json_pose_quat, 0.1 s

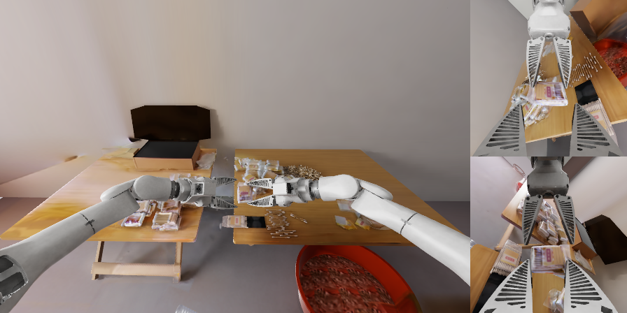R 622 -32 134, 45 77 -45, 71 0 70, 64. L 624 36 134, 46 -76 -45, -71 -1 -71, 95. Base. Camera 42 27 634, 87 1 -50, 0 -100 0
{"right": {"position": [0.622, -0.032, 0.134], "rotation": [0.036, -0.476, -0.707, -0.522], "gripper": 0.064}, "left": {"position": [0.624, 0.036, 0.134], "rotation": [0.029, 0.481, -0.703, 0.523], "gripper": 0.095}, "base": [0.000, 0.000, 0.000]}

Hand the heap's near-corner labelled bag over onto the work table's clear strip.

{"right": {"position": [0.621, -0.043, 0.136], "rotation": [0.034, -0.483, -0.699, -0.526], "gripper": 0.048}, "left": {"position": [0.626, 0.048, 0.135], "rotation": [0.030, 0.490, -0.695, 0.526], "gripper": 0.096}}
